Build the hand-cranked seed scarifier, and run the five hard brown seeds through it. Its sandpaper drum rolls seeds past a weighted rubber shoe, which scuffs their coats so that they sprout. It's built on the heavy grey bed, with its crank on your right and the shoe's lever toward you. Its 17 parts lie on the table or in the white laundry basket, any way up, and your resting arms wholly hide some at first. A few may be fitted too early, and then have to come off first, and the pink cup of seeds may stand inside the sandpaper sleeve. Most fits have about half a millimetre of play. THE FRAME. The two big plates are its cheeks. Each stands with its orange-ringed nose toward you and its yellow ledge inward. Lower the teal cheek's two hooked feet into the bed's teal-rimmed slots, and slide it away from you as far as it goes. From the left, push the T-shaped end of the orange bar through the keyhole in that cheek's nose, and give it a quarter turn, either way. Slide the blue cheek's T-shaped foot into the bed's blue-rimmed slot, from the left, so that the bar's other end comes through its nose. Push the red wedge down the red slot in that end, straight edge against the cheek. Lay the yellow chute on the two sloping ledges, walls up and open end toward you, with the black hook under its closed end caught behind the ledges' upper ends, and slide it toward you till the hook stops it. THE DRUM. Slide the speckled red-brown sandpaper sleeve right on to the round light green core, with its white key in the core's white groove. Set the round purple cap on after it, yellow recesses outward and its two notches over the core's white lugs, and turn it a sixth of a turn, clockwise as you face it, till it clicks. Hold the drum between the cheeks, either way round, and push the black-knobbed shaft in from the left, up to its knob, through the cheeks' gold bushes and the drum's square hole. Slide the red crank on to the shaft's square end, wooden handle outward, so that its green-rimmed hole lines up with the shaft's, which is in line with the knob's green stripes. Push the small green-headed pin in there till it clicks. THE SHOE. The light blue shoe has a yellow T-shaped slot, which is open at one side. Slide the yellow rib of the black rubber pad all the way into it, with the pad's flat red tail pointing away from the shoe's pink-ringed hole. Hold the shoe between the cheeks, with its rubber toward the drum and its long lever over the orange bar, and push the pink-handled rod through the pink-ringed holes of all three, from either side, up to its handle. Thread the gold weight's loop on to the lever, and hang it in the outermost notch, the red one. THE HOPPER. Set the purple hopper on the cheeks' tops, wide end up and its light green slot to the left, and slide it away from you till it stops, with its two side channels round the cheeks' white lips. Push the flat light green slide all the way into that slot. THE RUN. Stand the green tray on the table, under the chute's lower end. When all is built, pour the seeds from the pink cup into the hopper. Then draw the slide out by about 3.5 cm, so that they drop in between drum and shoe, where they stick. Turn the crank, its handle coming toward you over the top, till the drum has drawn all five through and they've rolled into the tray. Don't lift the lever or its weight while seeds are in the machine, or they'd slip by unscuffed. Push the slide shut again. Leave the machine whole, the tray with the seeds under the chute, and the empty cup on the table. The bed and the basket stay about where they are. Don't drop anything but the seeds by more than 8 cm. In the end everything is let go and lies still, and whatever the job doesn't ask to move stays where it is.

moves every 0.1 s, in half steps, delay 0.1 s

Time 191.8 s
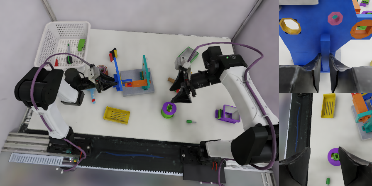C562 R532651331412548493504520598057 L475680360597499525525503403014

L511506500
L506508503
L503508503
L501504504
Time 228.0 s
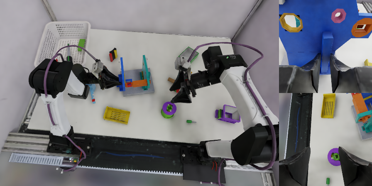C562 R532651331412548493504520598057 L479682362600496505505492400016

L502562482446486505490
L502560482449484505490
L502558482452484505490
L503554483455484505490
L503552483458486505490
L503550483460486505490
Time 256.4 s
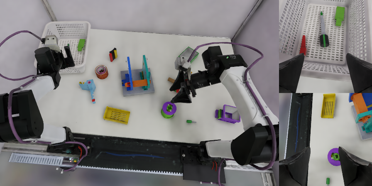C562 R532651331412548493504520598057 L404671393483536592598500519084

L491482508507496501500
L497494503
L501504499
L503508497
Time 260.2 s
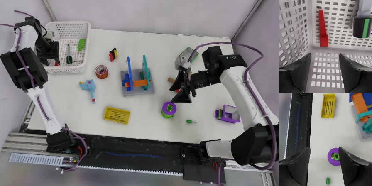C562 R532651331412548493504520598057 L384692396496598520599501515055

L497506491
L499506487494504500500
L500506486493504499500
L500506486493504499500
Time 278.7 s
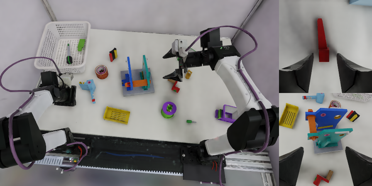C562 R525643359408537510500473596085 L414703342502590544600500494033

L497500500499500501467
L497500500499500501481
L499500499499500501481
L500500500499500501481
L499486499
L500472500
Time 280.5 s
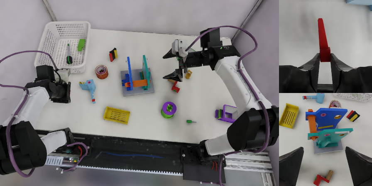C562 R525643359408537510500473596085 L414693342501590543600502495019

L501494501
hold
hold
hold
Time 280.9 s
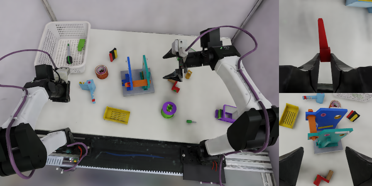C562 R525643359408537510500473596085 L414692342501590543600502495019

hold
L501488507499508504490
L503476511497516511490
L504458521494528520490
L504450521491536528490
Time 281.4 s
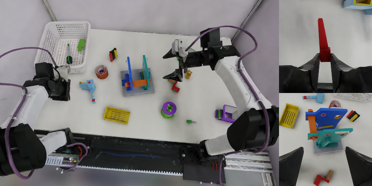C562 R525643359408537510500473596085 L415688345501589545599504490019

L501448518488542534490
L500446514486544537490
L500446511484544538490
L501446510484544541490
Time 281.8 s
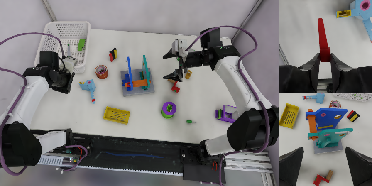C562 R525643359408537510500473596085 L418677350498590544594517469019

L501446507484546541490
L501446504484546541490
L501446504485544542490
L503446506485544542490
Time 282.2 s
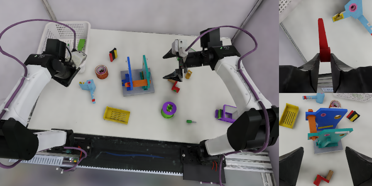C562 R525643359408537510500473596085 L421667354494590543580530449019

L507448504485546542490
L506446506487544544490
L507448504487544544490
L507450504488544545490
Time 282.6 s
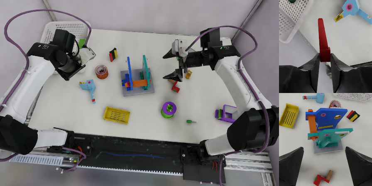C562 R525643359408537510500473596085 L425657356489590543561540432019

L508452506488544545490
L508454506490544547490
L511456506490544547490
L513460507491544548490
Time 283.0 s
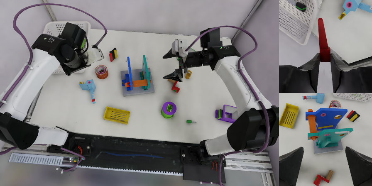C562 R525643359408537510500473596085 L430648358484588545537547420019

L514462509493544547490
L515466510494544548490
L520468511494544548490
L524470513495544549490
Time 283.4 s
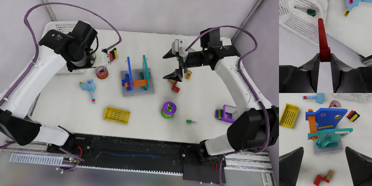C562 R525643359408537510500473596085 L435643359480585548509550414019

L528474514498544549490
L530478513498544549490
L532482513501542550490
L535482516501542550490
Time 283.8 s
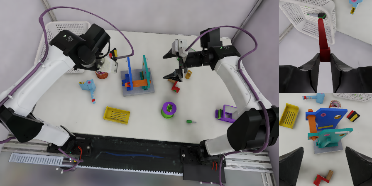C562 R525643359408537510500473596085 L442639360478582553481549415019

L539486514504542550490
L542486515505542551490
L547490513507542550490
L549494513509540550490
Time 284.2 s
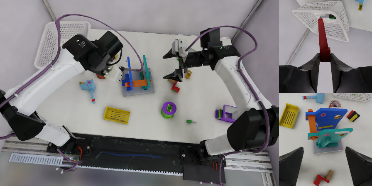C562 R525643359408537510500473596085 L450637360476577559454545423019

L554502512509540550490
L555506508511540551490
L557514503511540554490
L557514501511540554490
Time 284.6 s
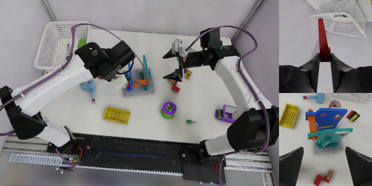C562 R525643359408537510500473596085 L460636360478571567432538437019

L558516496514538554490
L559516492515538552490
L561516488516538554490
L561516485518538552490
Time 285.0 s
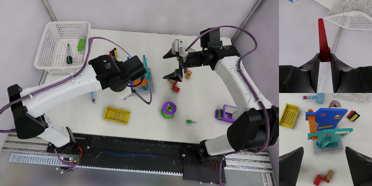C562 R525643359408537510500473596085 L471638358481564574415526455019

L558514482521536553490
L555514479521534553490
L534510489518522541490
L528512489518520538490
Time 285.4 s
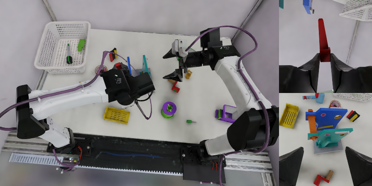C562 R525643359408537510500473596085 L481639353486556581404514474019

L521516490517516537490
L514516492517514534490
L513522493514510528490
L506528497514506526490
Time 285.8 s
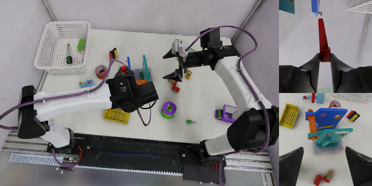C562 R525643359408537510500473596085 L485640351489552584402507483019

L503530500511504523490
L499528501511504523490
L497526503511502520490
L494526503510502518490
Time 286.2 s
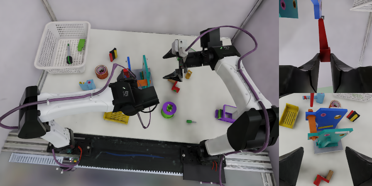C562 R525643359408537510500473596085 L486643351489551585401504484019

L493526504510500518490
L493528504508500517490
L491522503508500517490
L490518504508500517490
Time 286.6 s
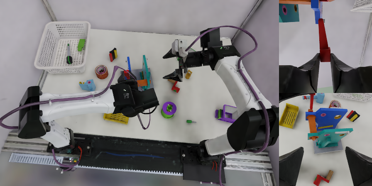C562 R525643359408537510500473596085 L486646351489551585401504485019

L490514504508500517490
L490512504508500517490
L489512503508500517490
L489512503510500518490
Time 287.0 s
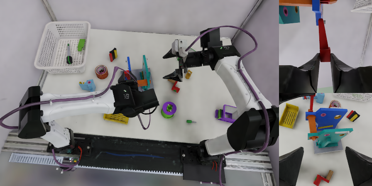C562 R525643359408537510500473596085 L487646351489550586401504485019

L490510501507498516490
L494502503506498511490
L499498501503500506490
L497496500
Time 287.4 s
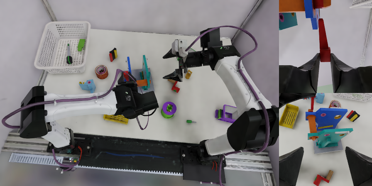C562 R525643359408537510500473596085 L486648351485547587401498485019

L497496500
hold
hold
hold
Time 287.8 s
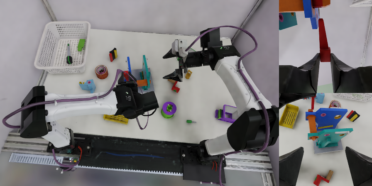C562 R525643359408537510500473596085 L486648351485546587401496485019

hold
L500504500
L501508499496498496490
L503512500493498496490
L503516500492498494490
L506518500490496493490
L508522500489498494490
L507520501490498493490
L507518501492498494490
L507516501492498494490
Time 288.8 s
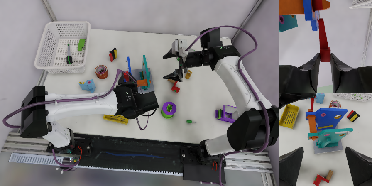C562 R525643359408537510500473596085 L486649351485548587401497485019

L507516501493498496490
L507514501493498496490
L507514501493496496490
L506512503494498494490
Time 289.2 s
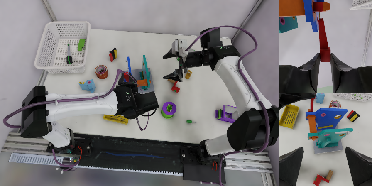C562 R525643359408537510500473596085 L486650351485549586401497485019

L504504501496498496490
L503496503499498493490
L503492503
L500492503
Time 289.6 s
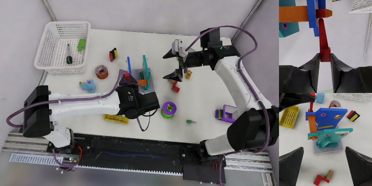C562 R525643359408537510500473596085 L487651351485551585401498484019

L499496501
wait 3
L500502500
L500506500
L500512500
L499516499
L497522500
L497528500
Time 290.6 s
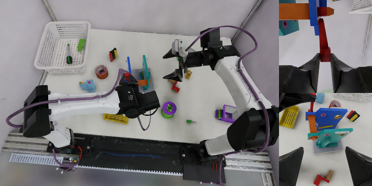C562 R525643359408537510500473596085 L487651351486551585401500484019

L496530499
L496526499
L496522499
L496520499
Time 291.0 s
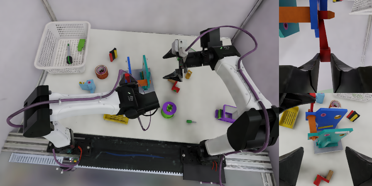C562 R525643359408537510500473596085 L487652351486551585401500484019

L496520499
L496516499
L499510499
L500506500
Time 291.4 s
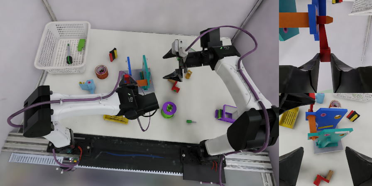C562 R525643359408537510500473596085 L486654351486551585401499484019

hold
hold
hold
hold
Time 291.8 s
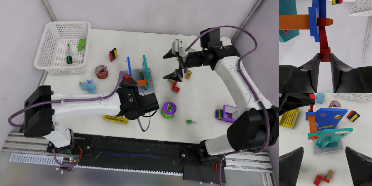C562 R525643359408537510500473596085 L486655351486551585401499484019

hold
L500508500
L503516500
L503516500
L504518501
L506514500
L504514501
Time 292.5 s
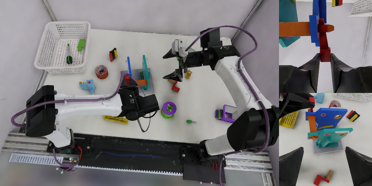C562 R525643359408537510500473596085 L487658351485551585401498484019

L504514501
L503512500
L503512500
L503512500
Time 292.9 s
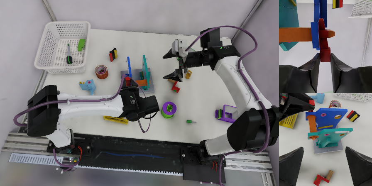C562 R525643359408537510500473596085 L487660351485551585401498484019

L501510499
L501508499
L500508500
L500508500
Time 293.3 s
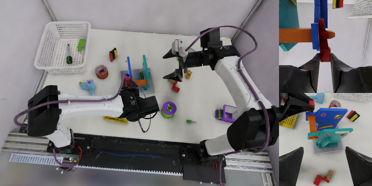C562 R525643359408537510500473596085 L487660351485551585401499484019

L500508500
L500508500
L500508500
L500508500
L500508500
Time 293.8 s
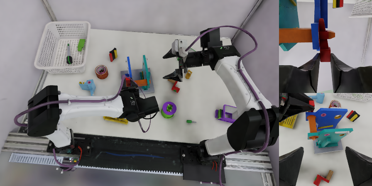C562 R525643359408537510500473596085 L487660352485550585401499484019

L500506500
L500506500
L500506500
L500506500
L500506500496500501520
L500506500496500501520
L500506500496500501519
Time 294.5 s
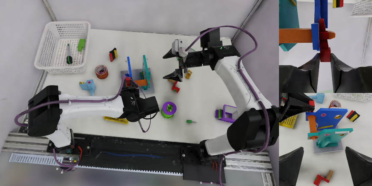C562 R525643359408537510500473596085 L487662352485552584401498484036

L501490499
L500478500504500496500
L500478500506500497500
L500478500506500497500
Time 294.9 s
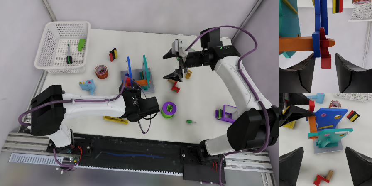C562 R525643359408537510500473596085 L487664352485553583401497484038

L502468487507500496500
L506458475510500496500
L507452468510500496500
L509452466510500496500
L506456475509500494500
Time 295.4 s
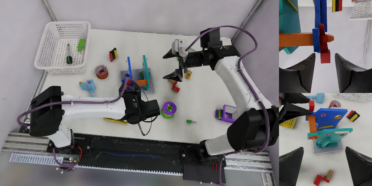C562 R525643359408537510500473596085 L488661348486552584401497485038

L502462482507498496500
L502466487507498496500
L504466487509498494500
L506468486507500496500
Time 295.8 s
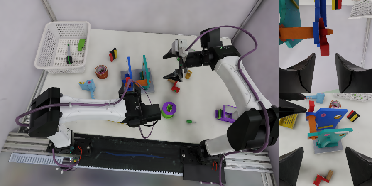C562 R525643359408537510500473596085 L488659345485552584401497484038

L509468483507500496500
L509470486507500496500
L507474493507500496500
L506478497507500499500
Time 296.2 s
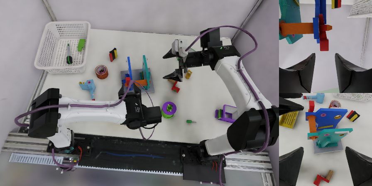C562 R525643359408537510500473596085 L488657343485552584401498484038

L507480499507500499500
L508480500509500497500
L508480500507500496500
L508484500506500497500
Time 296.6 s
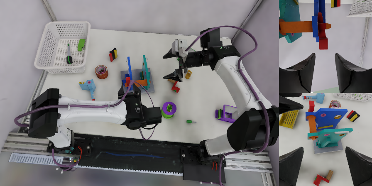C562 R525643359408537510500473596085 L488656343485551585401499483038

L506490500
L503496500
hold
L500506500
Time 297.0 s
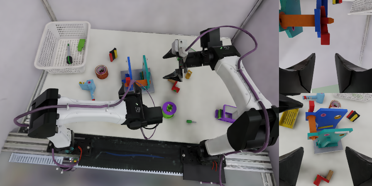C562 R525643359408537510500473596085 L489654343486550586401500483038

L501506499
L501506499
L501504499
hold
hold
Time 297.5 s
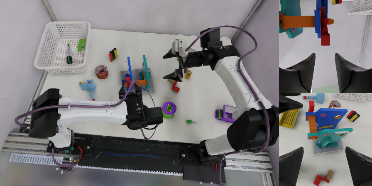C562 R525643359408537510500473596085 L489655343485549586401500483038

hold
L497494506497494491500
L494486508496488482500
L490478513492482469500
L486476514488476462500
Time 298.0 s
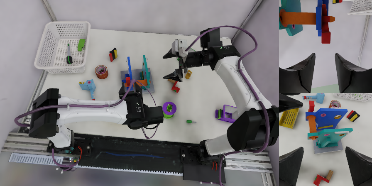C562 R525643359408537510500473596085 L489652343486550586402506481038

L479476515483472457500
L476474513482470453500
L474474508482470450500
L472474505481470449500
